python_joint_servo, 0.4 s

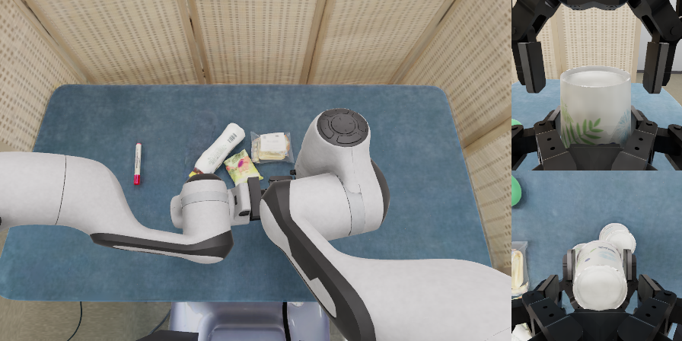R joints 10 -5 6 -142 1 137 50, 448 -118 188, 1 0 -100, -98 -19 -1, 85. L joints 44 57 -66 -133 -100 149 134, 450 -134 144, 19 -97 -12, -98 -19 0, 64. Camera 236 -17 862, 37 3 -93, 7 -100 0
right.servo_j([0.181, -0.085, 0.108, -2.472, 0.019, 2.391, 0.868])
right.gripper.move(0.085)
left.servo_j([0.766, 0.999, -1.152, -2.321, -1.754, 2.596, 2.333])
left.gripper.move(0.064)

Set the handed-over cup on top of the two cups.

right.servo_j([0.169, -0.183, 0.082, -2.413, 0.024, 2.229, 0.828])
left.servo_j([0.736, 1.026, -1.106, -2.305, -1.744, 2.582, 2.358])
